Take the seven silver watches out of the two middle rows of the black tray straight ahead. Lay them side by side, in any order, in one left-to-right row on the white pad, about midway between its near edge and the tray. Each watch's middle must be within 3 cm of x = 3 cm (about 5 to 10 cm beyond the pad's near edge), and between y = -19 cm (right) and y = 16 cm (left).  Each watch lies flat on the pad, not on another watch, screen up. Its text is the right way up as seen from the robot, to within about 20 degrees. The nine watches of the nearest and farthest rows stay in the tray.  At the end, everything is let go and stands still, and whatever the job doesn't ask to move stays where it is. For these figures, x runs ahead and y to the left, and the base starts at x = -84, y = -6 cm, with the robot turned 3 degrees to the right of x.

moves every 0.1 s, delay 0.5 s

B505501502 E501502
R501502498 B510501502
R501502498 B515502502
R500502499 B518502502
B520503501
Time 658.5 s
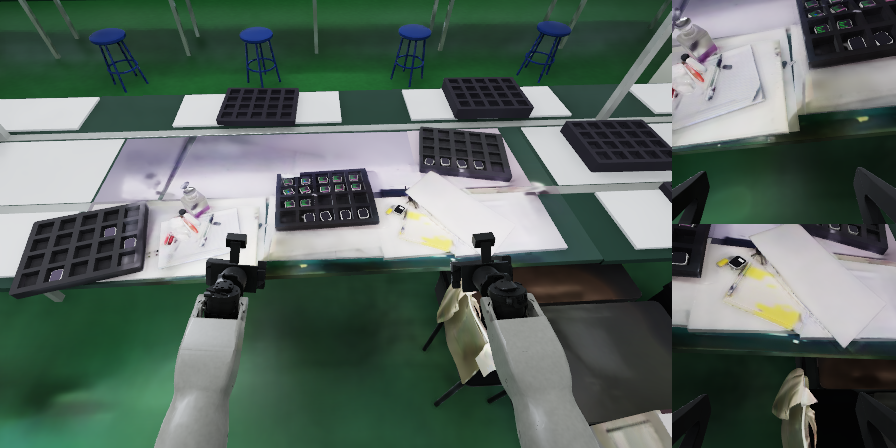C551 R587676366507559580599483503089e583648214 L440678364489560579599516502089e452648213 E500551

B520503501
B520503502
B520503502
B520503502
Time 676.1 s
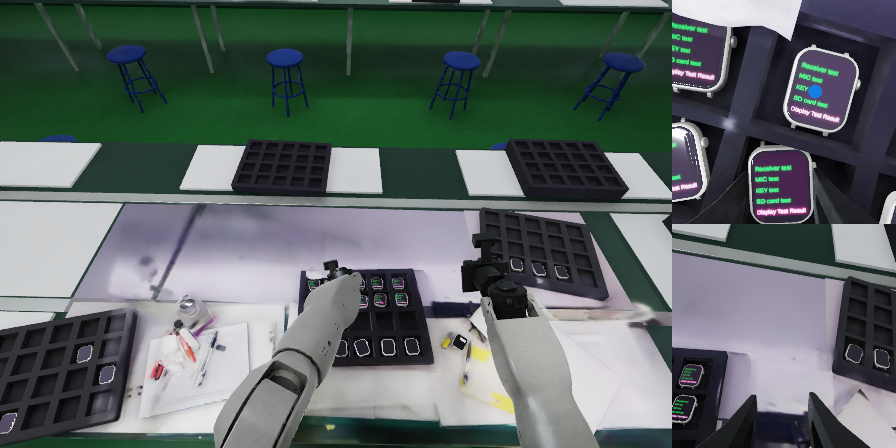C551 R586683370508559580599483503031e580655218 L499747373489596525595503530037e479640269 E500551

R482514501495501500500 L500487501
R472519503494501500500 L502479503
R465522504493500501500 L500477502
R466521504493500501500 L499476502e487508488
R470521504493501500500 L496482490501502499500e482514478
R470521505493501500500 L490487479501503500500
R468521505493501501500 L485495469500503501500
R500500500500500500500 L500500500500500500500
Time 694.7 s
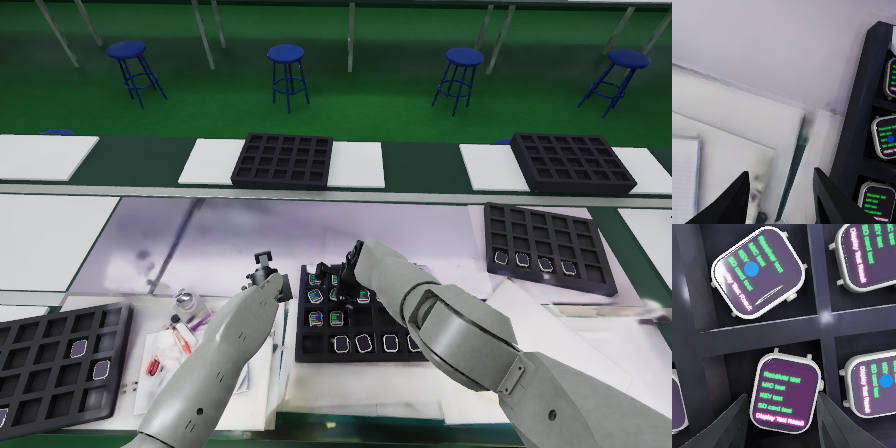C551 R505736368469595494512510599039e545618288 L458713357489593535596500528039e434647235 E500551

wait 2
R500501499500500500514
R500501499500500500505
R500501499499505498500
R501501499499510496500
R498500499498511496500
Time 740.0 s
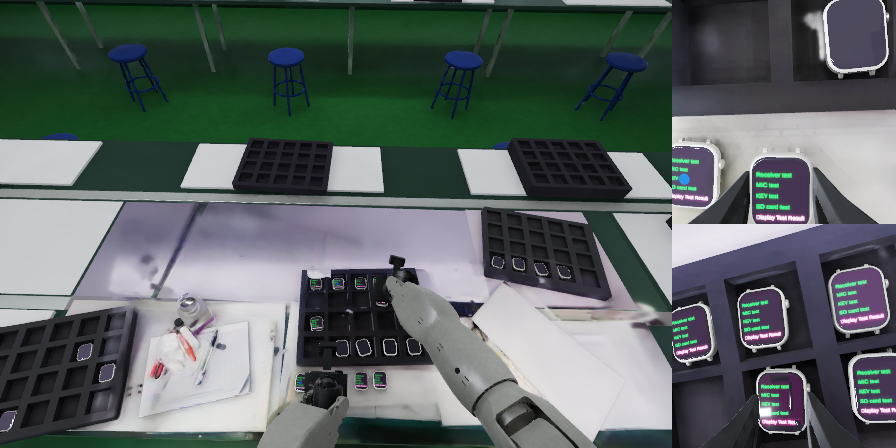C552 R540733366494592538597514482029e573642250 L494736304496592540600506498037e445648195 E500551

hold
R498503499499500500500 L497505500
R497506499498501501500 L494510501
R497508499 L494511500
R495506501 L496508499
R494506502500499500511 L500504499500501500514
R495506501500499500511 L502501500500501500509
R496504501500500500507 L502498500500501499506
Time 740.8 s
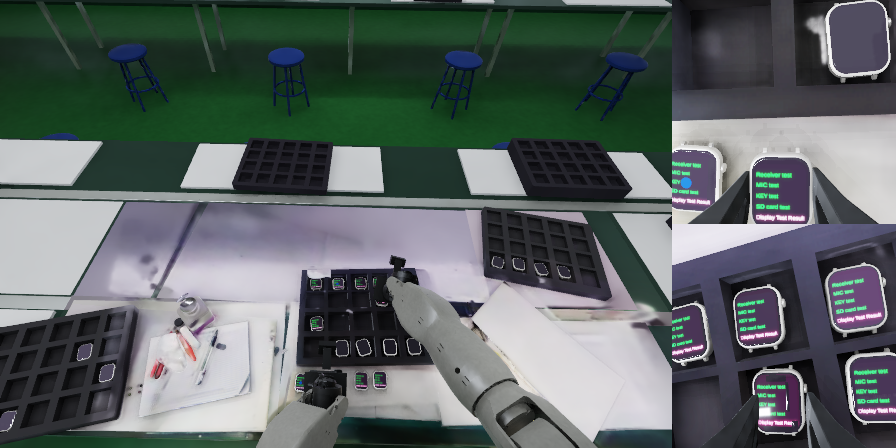C552 R541735365495593536597513480029e573641250 L493738305496591540600505498037e444648196 E500551

R497502500 L500496499
R497502499500499499508 L500491499
R498502499500499499508 L500486499
R499502499499500499505 L501486498
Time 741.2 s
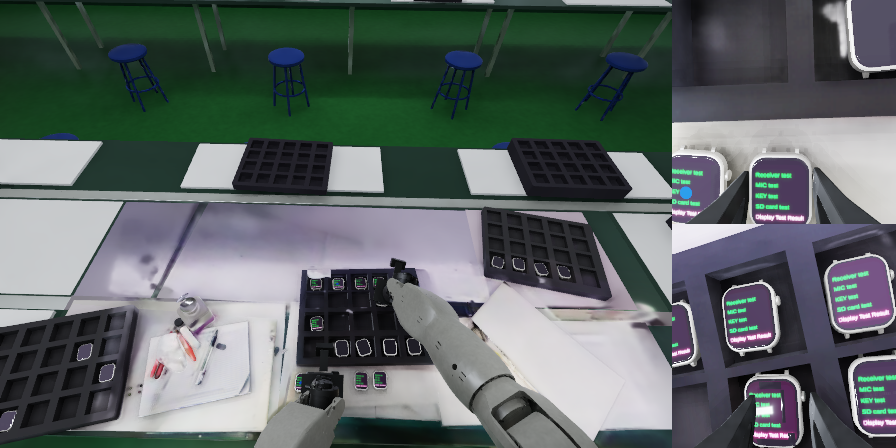C552 R539737366493593536597515480038e572641252 L492739305496591541600506498045e444648196 E500551

R499502499 L500489497
R499502499 L499493496
R499502499 L499496496
R498504499500500500496 L499499497
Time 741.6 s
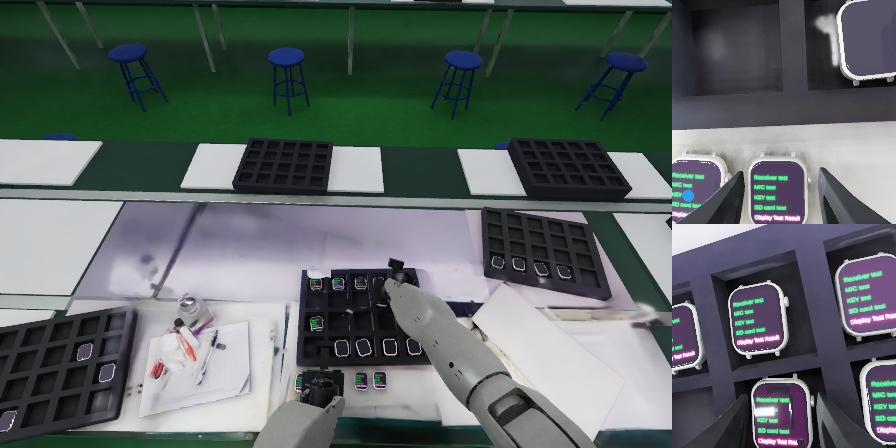C552 R539738366493593537597515481043e571640253 L493736306496591542600506497045e443648196 E500551

R497505499 L500500497
R499505498 L500500497
R500502498 L499500497
R502500497 L500500497
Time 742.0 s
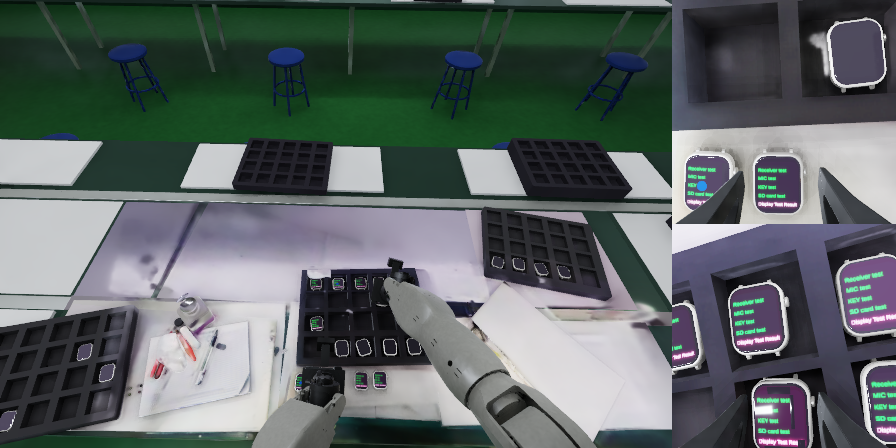C552 R539738367493593536597514480043e570640253 L493732306496591542600506497045e443647195 E500551

R504498497
R501498499
R501501497
R501500498e505499501
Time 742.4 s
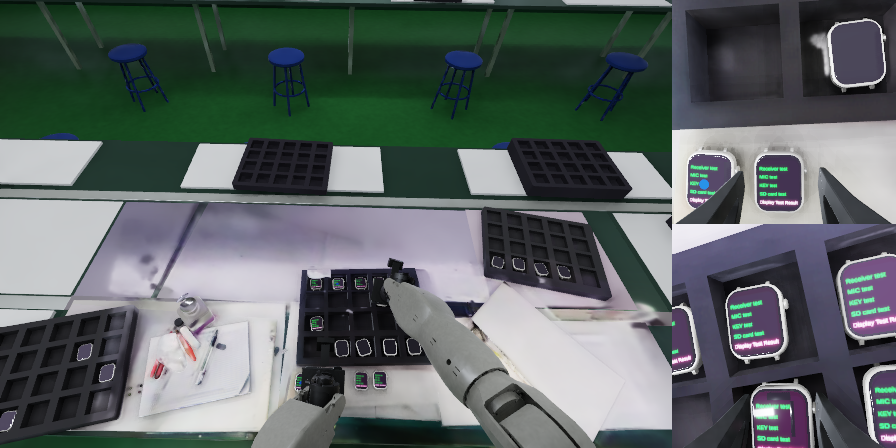C552 R539739367493593536597515480040e570640254 L493732306496591542600506497045e443647195 E500551

Re505499501
R502499500
hold
hold
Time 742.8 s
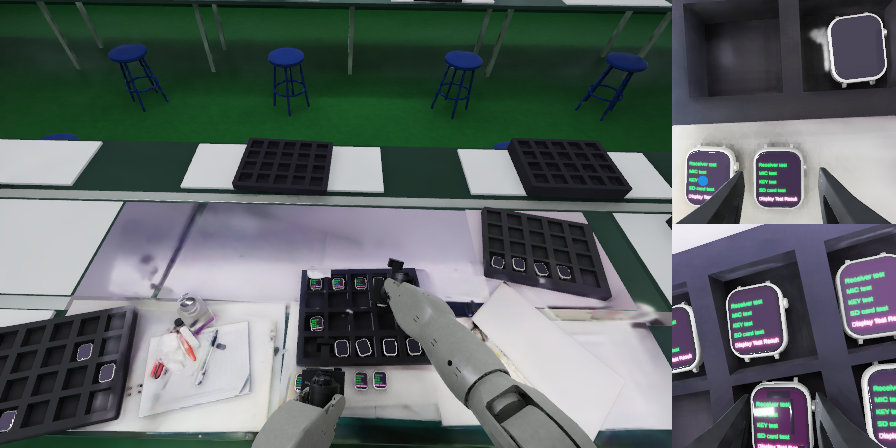C552 R539738367493593536597515480040e571640254 L493733305496591541600506497045e443647195 E500551

hold
R500500499500500500486 L500499501500500500485
R500500500500500499486 L500499501500500500485
R500500500500500500489 L500500500500500500492
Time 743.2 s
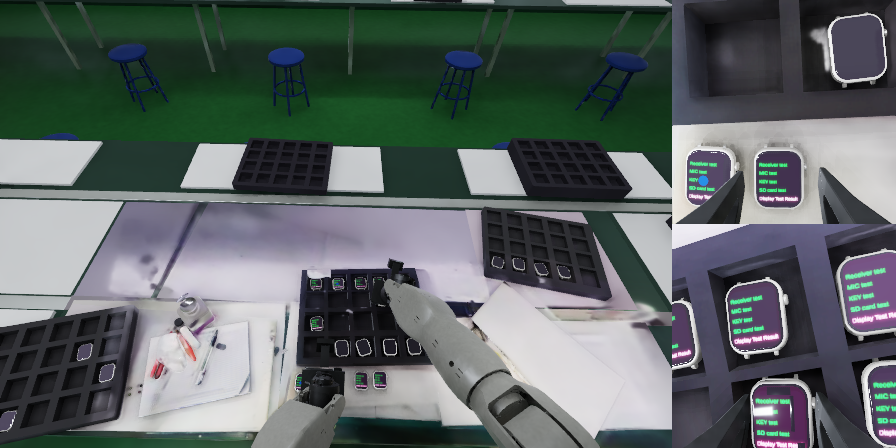C552 R539739366493593536597515481040e572640253 L493733305496591541600506497045e443647195 E500551

R500499499500500500490
R500493500500500500490
R500487501
R501476501
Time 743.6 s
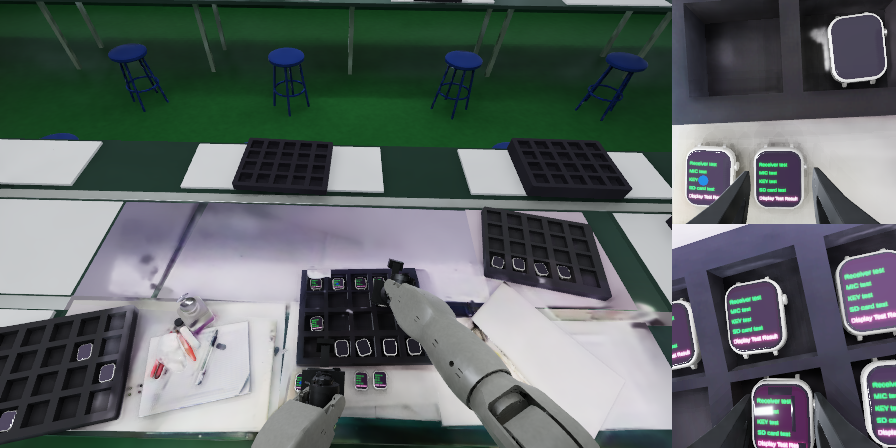C552 R539739366493593536597515481037e572640253 L493733305496591541600506497029e443647195 E500551

R499468502
R500471488502499501490
R500479474
R501493471
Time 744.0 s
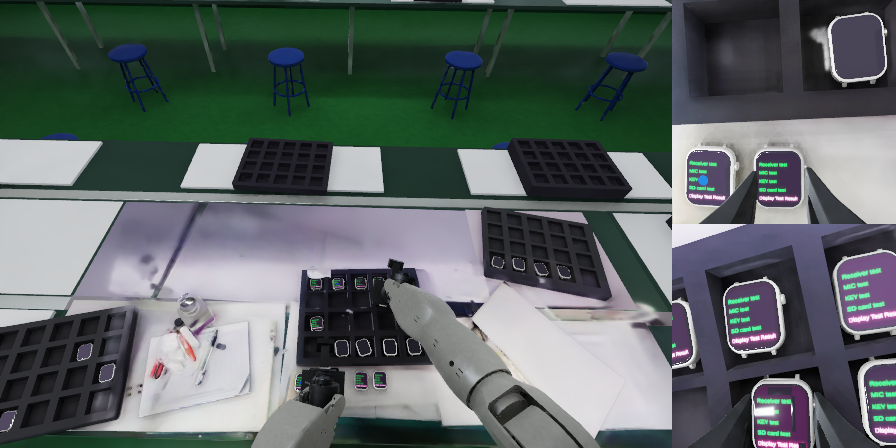C552 R539737366494593536597513481037e573641252 L493733305496591541600506497029e443647195 E500551

R502502466499498501490e523506472
R502500464501497502490e529504470
R505496465503497502490
R507498464503498501490 L499493506499499499500
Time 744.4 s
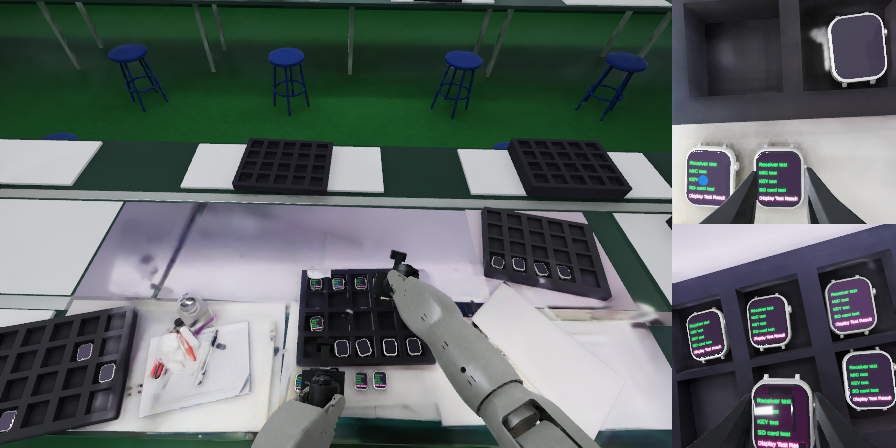C552 R539724365493592539597515482037e577643246 L493733305496591541600506497029e443647195 E500551

R503501459502498501490 L498488511499499498500
R502501459502497501490 L499485515499499497500
R502501461502497502490e525498468 L499486526500500495500
R502500461502497502490e525496469 L498488535499499494500
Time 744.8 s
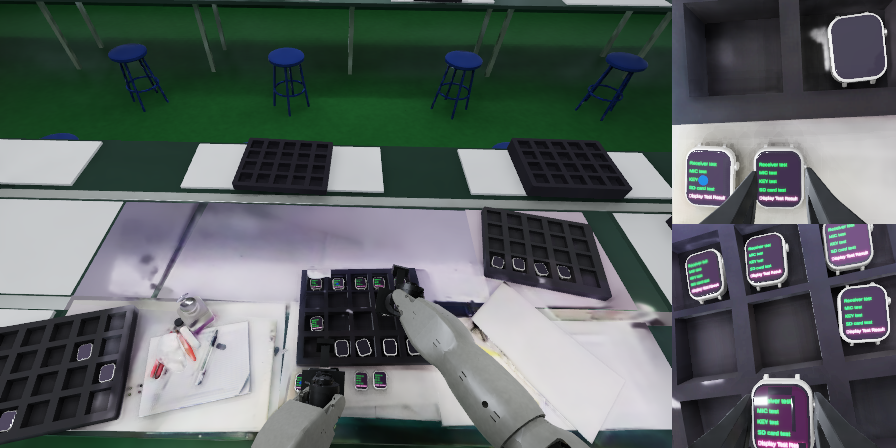C552 R540725351491592539597516484037e585646233 L493733305496591541600506497029e443647195 E500551

R504499462502498501490 L496489541499499494500
R503499462502498501490 L494492542499498495500e494499537
R502500460501497502490 L498495541499499494500e492498540
R502500461502497502490 L497497540499500494500
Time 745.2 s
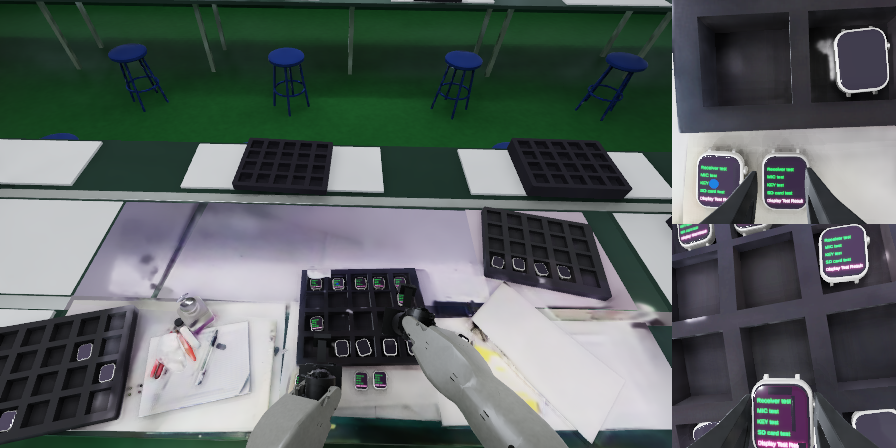C552 R541725336489591541598517488037e593647220 L492729309500592539600501498029e442648198 E500551

R502505464502497501490 L491498540499499496500
R501509468501497501490 L491499535499499496500
R500509474 L497499529499499496500e493494531
R500506482502499501490 L498499523499499497500e491493527
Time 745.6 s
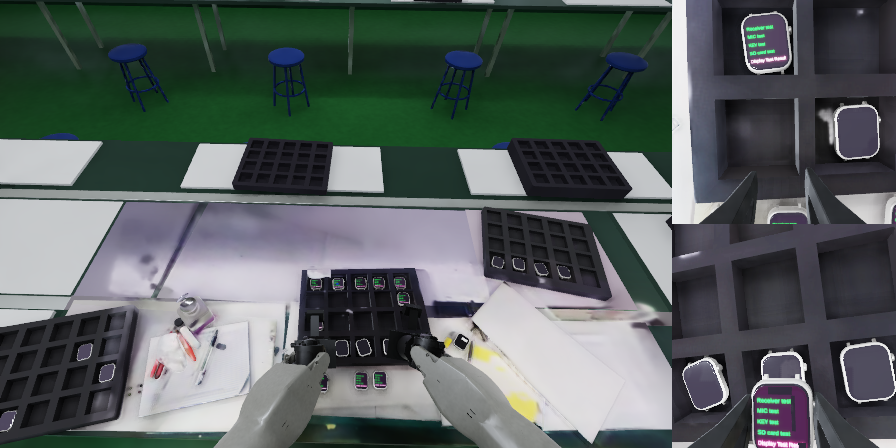C552 R543725321486589543598520491037e602645208 L492727325510593536600490499029e441648211 E500551

R500503487 L496498519500500498500
R499505491 L493499517
R499506495 L496502512
R498507497 L498504508e494495514
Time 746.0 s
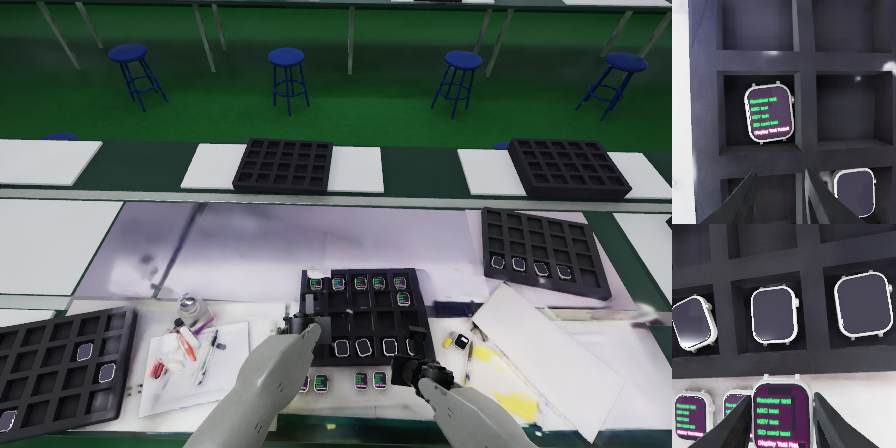C552 R544729310484589543598521494037e606643200 L489727337514593535599485501029e440647221 E500551

R498506497 L500503508e492494515
R498505498 L499502508
R498505498 L494499513
R497505498 L496499511500499500500
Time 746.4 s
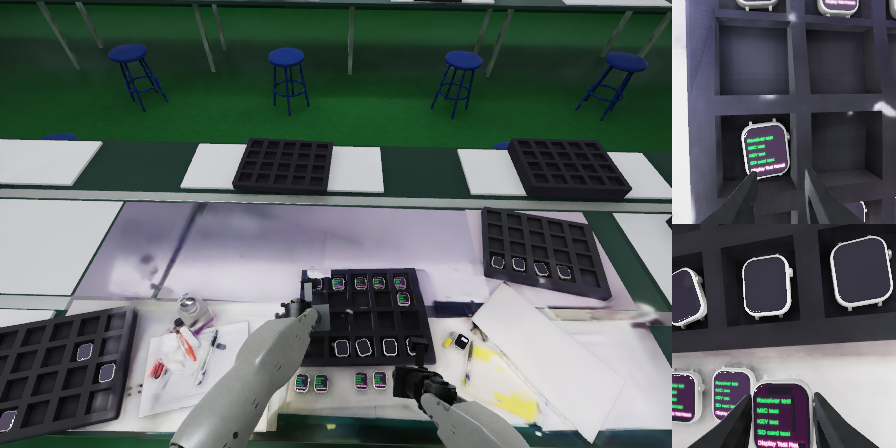C552 R544730307483587545597522495037e608642197 L488727343516592535599483501029e438645229 E500551

R497502499 L499500506e496496509
R496499500 L500500502e495496506
R496498500 L500498502
R496498500 L498498503
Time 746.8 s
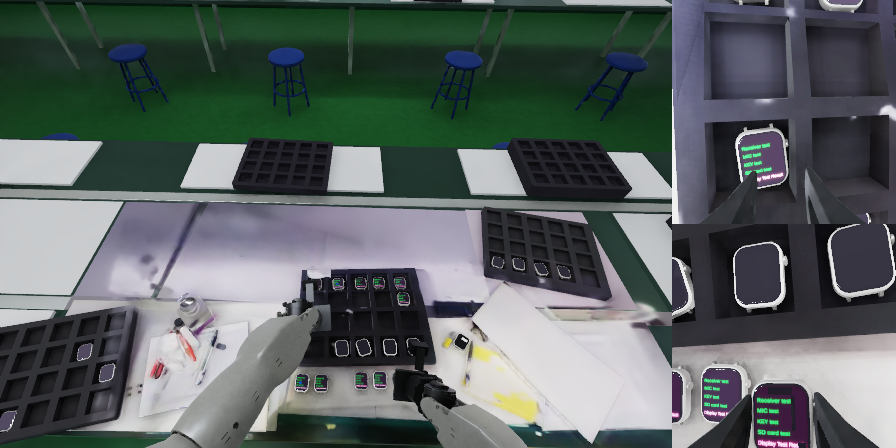C552 R545733305483588545598521495037e608642197 L489729345516593534599483501029e437644232 E500551

R496498501 L499498502
R497498501
R499498500
hold
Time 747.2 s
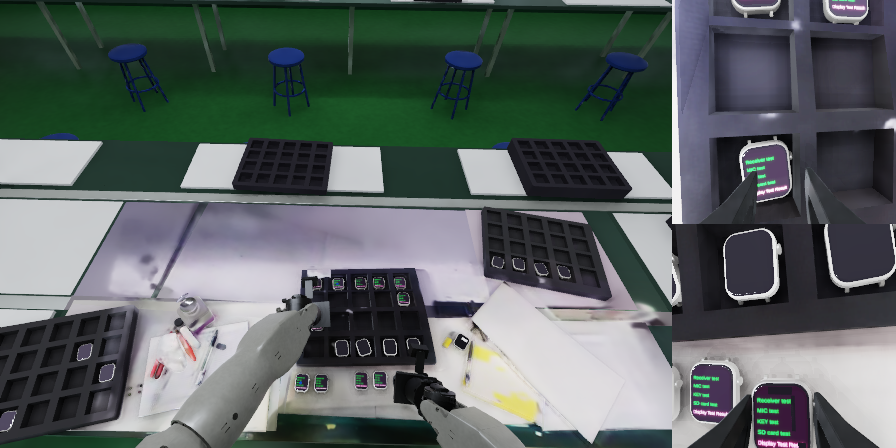C552 R545735305484588545598521495037e607642197 L489730346516593534598482501029e436643235 E500551

hold
R501505502500501500490 L497501500
R502510504500503500490 L494503500
R500510503 L493505500
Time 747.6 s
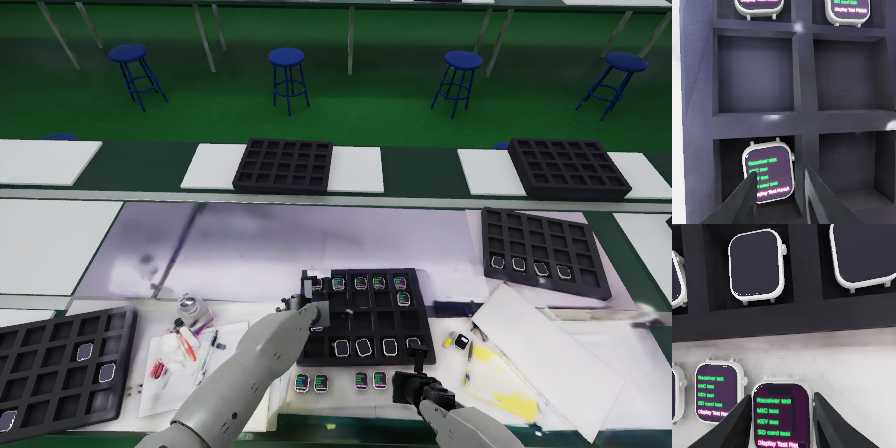C552 R544735305483588545598521495037e607643197 L488730346516593534598482501029e436643235 E500551

R499507502 L493507499
R500503502500500500514 L496507500e493496506
R499501502500500501508 L499506500e493495507
R500498501500500500505 L499503501500500499511
R500496500 L497501503501499500511
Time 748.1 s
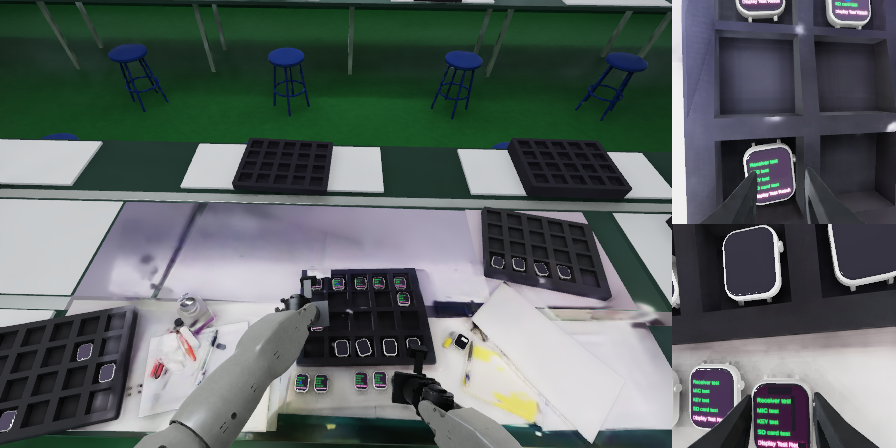C552 R544738305484588545597521493037e606643197 L487731346516593534598482502029e436643235 E500551

R500492500 L498501501500500500507
R501490500
R500489500
R502491499
